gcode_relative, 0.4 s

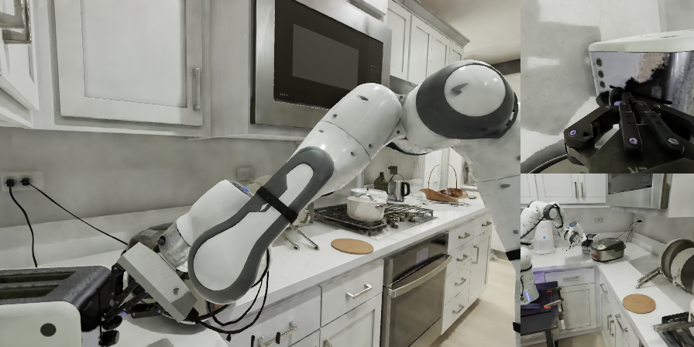R 529 522 124, 42 59 -70, 42 55 72, 0. Camera -2 572 431, 80 -60 -8, -60 -80 1

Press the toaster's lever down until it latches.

G91 G1 X0.4 Y-0.9 Z-13.4 A0.1 B0.1 C0.0 S0.0
